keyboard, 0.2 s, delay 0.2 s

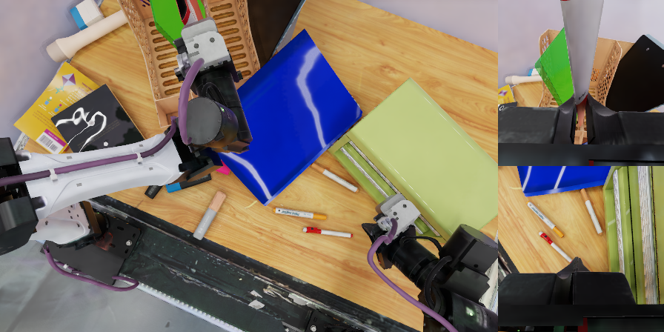R 240 657 -17, -43 67 61, 81 0 58, 0. L -76 478 290, -31 -4 95, 95 -12 30, 11. Camera 749, 0 99 16, 100 0 0

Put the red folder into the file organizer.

L> a1 f2 w3 x11
